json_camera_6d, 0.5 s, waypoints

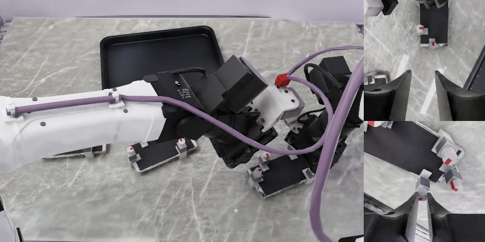R 279 93 712, -12 48 87, 61 -66 44, 14. L 115 53 639, 61 22 76, 37 77 -53, 36. Camera 711, 0 -57 -82
{"right": {"position": [0.279, 0.093, 0.712], "rotation": [-0.782, -0.587, 0.211, 0.611, -0.656, 0.443], "gripper": 0.014}, "left": {"position": [0.115, 0.053, 0.639], "rotation": [0.699, -0.602, -0.386, 0.370, 0.766, -0.525], "gripper": 0.036}}

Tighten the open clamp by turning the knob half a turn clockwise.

{"right": {"position": [0.287, 0.101, 0.720], "rotation": [0.241, -0.881, 0.408, 0.969, 0.193, -0.155], "gripper": 0.007}, "left": {"position": [0.115, 0.053, 0.639], "rotation": [0.699, -0.602, -0.386, 0.370, 0.766, -0.525], "gripper": 0.036}}
